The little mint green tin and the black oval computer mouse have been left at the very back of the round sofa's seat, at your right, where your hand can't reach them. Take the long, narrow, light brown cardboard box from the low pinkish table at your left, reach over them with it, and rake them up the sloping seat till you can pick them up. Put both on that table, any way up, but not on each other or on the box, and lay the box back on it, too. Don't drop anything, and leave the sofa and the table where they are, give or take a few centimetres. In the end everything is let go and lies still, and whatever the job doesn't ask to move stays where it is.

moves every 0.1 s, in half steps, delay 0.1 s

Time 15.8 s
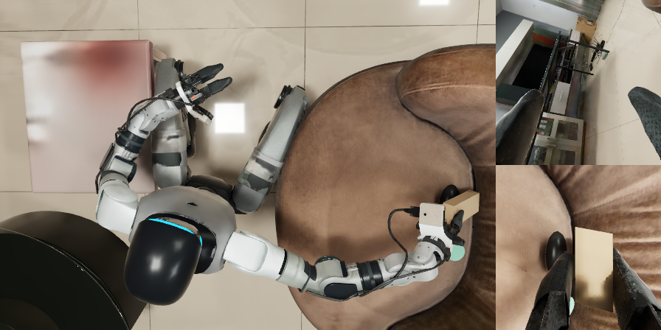C598 R607739192557569544576435504023e535711162 L477747271589503546511596473074e409748216

R510484491500504496490
R505492493
R503496499
R501496503
hold
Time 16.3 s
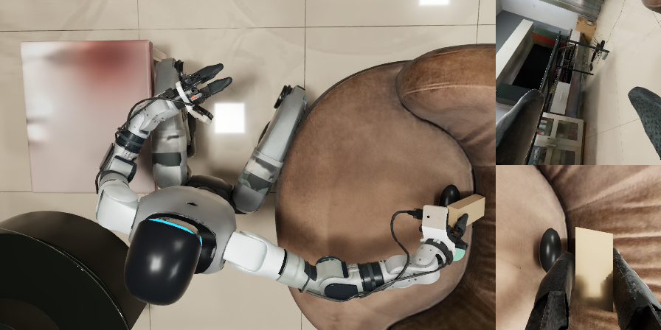C598 R608737191559568544575433503023e535710162 L477747271589503546511596473074e409748216

hold
hold
R503512493497502501490
R505524487497504501490
R506546485497506501490
R504564484497506501490
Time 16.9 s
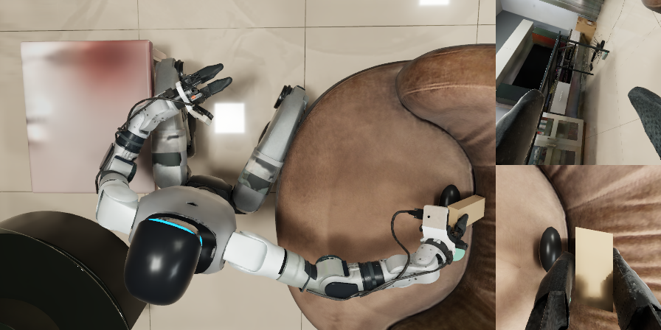C598 R609740190560568542575433502023e535711162 L477747271589503546511596473074e409748216

R498562488
R496548494
R479520498501498509490
R466500499502496516490
R445480503508496523490
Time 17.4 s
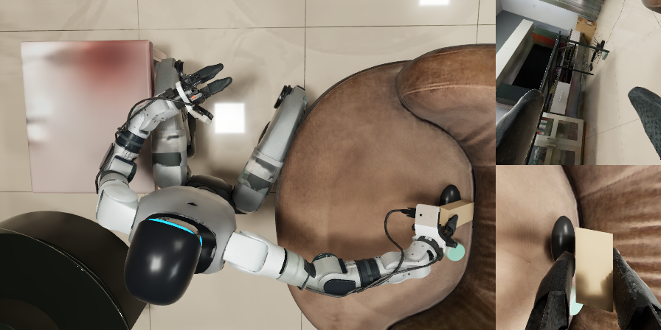C598 R607749186559571538576435503023e533715161 L477747271589503546511596473074e409748216

R428474506509496525490
R415472512510496522490
R411474510509498519490
R409478509509498515490
R408480507506500511490
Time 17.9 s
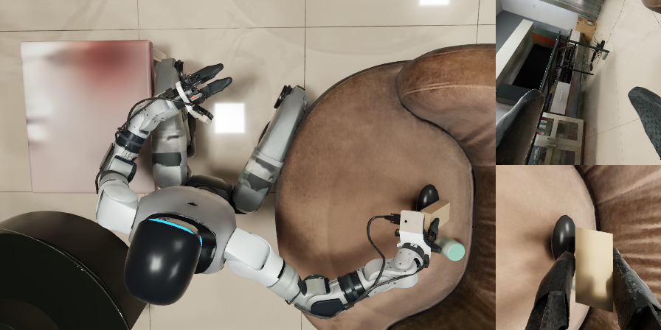C598 R591743186549577541584445502023e526714148 L477747271589503546511596473074e409748216

R408484502506500507490
R409486501505500504490
R409488499
R412488498
R430492496
